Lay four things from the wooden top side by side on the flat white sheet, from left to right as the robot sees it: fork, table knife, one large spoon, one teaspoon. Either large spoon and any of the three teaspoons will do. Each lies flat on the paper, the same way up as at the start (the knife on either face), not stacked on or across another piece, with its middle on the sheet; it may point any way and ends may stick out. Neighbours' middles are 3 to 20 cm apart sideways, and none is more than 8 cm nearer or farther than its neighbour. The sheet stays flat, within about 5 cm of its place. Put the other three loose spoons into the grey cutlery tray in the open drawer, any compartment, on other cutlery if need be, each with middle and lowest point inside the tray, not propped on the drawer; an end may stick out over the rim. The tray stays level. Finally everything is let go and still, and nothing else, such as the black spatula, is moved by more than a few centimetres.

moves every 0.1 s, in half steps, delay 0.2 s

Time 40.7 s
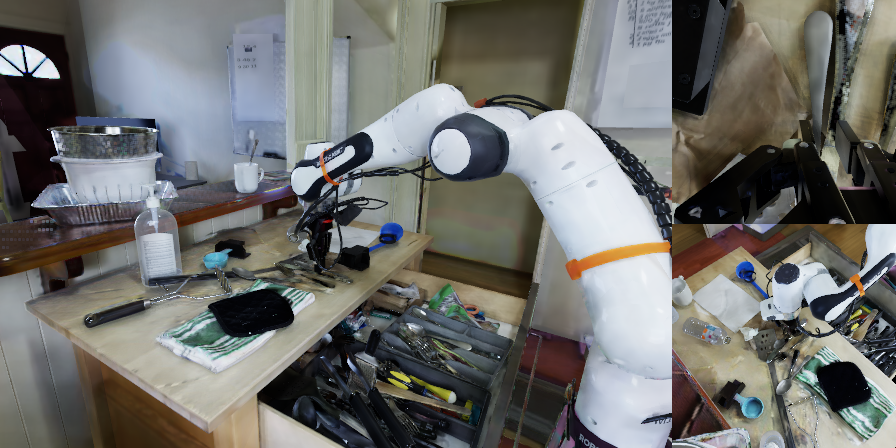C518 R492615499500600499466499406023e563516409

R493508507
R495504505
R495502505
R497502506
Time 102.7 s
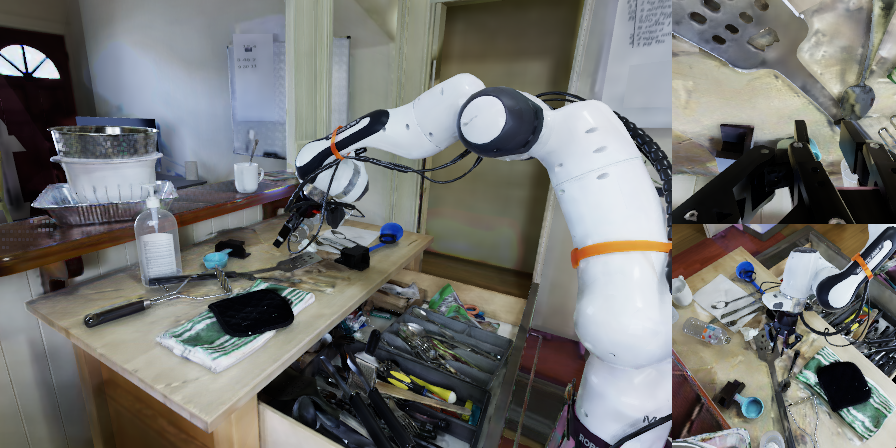C518 R461598498442581507484497401030e573509410

R499546456506496497500
R500536470508498497500
R498522480508498499500
R498510486508498499500
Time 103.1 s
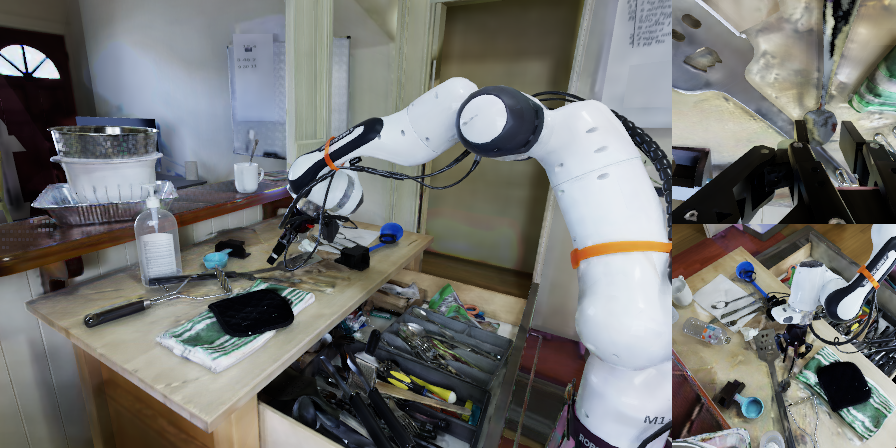C518 R459606489444583503489496401030e572510409

R497502488508498501500
R499500490508498501500
R499500490508498501500
R499500490508498501500
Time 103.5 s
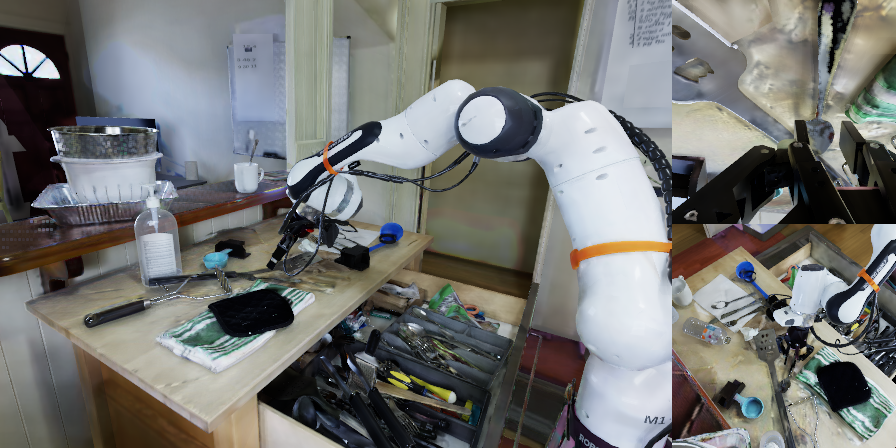C518 R459608488445583503489496401030e571510409

R501500488
R503498490
R507496495
R508494499
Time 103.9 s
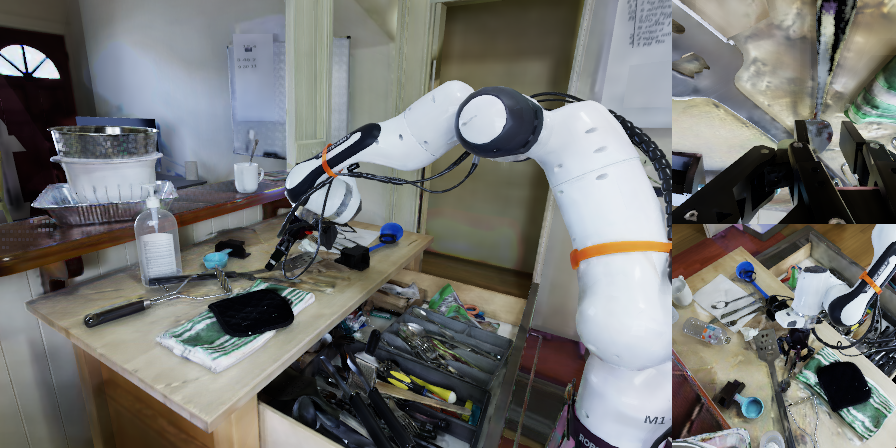C518 R458608487444583505490499401030e571510409

R508492501
R506494501
R504498498
hold
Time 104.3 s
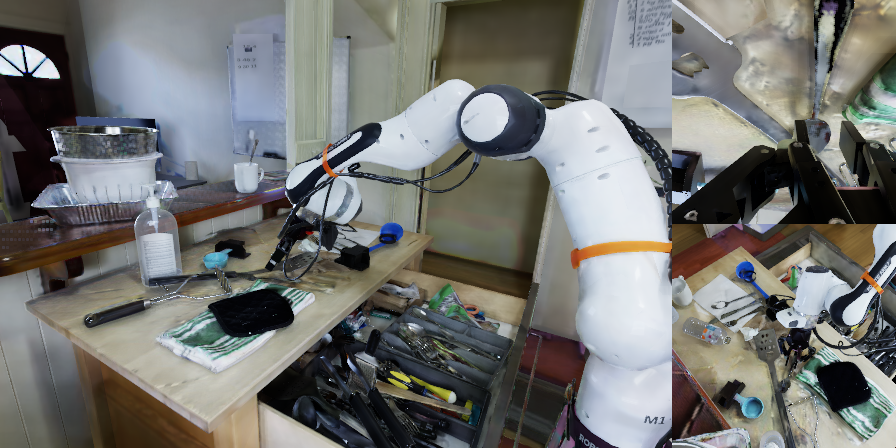C518 R459608487444583506490500400030e571509408

hold
hold
hold
hold
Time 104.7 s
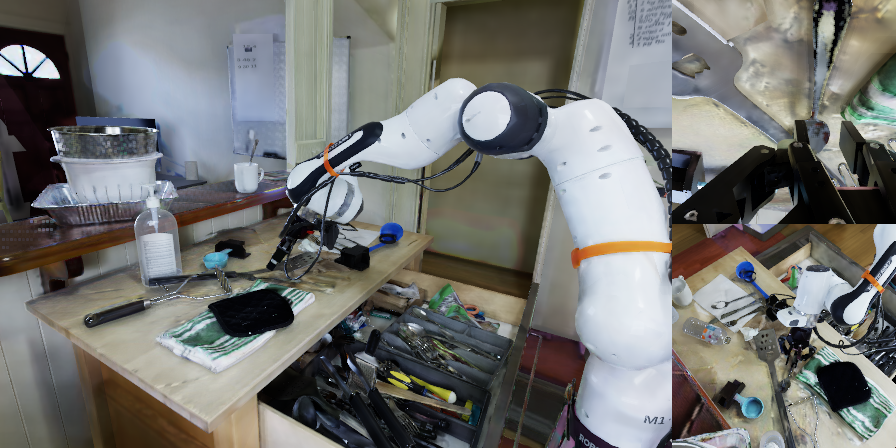C518 R459608487444583506490500400030e572509408

R500516502
R500528502498498500500
R500532502
R498536504
R493534505
R491532507
R489524509
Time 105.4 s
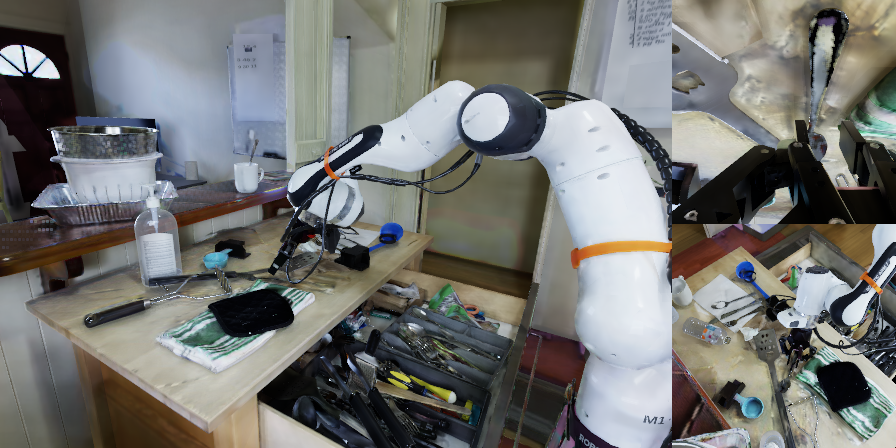C518 R460611486445583504491499400030e572509409

R489522509
R489522511
R489524511
R489526511
